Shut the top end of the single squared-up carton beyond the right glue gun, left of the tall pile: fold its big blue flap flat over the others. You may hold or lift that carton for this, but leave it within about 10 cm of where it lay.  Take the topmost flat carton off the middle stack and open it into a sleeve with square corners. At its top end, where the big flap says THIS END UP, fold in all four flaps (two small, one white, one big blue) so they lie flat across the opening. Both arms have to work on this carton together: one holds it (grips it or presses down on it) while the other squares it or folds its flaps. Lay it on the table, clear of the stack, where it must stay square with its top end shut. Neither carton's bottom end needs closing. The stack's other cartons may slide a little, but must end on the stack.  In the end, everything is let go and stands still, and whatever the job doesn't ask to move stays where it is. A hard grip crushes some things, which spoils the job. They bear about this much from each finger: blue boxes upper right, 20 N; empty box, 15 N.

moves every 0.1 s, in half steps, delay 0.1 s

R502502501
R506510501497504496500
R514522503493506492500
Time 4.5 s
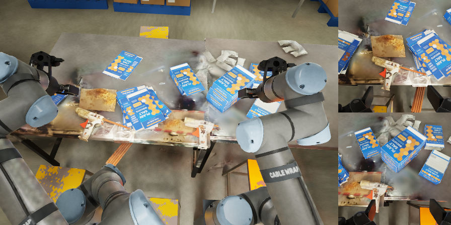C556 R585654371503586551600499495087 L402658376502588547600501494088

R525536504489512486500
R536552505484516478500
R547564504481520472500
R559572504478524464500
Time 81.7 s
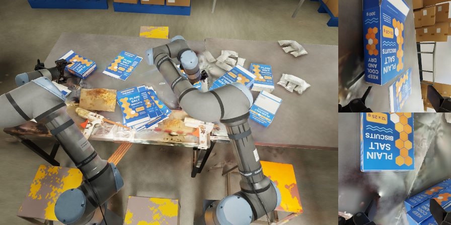C556 R548730453527592530586463536088 L351732488542547578523412541088

hold
hold
hold
hold
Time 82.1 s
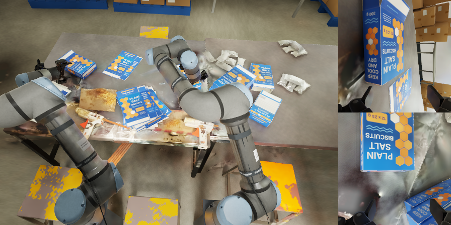C556 R548730453527591530586463536088 L351732488542547578523412541088

hold
hold
hold
hold
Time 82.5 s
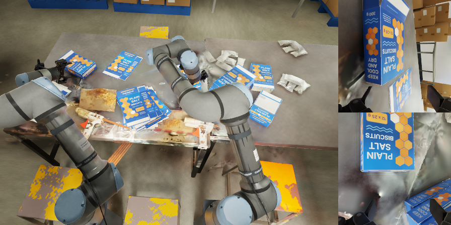C556 R548730453527591530586463536088 L351732488542547578523412541088

done
